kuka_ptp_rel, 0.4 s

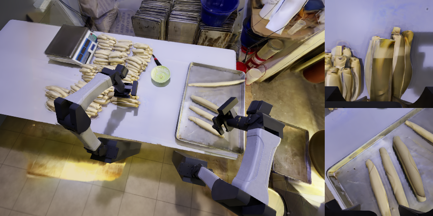R joints -18 87 84 -76 -30 -66, 283 -345 192, 31 42 -85, 78 -63 -2, 74. L joints -9 115 94 -65 -1 75, 386 286 83, 6 0 -100, -99 -10 -6, 50. Camera 113 -75 794, 30 7 -95, 21 -98 -1

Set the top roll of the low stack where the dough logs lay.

L: PTP_REL {A1 -0.10, A2 0.79, A3 -0.29, A4 0.38, A5 -0.33, A6 -0.07}
L: GRIP(49.4)
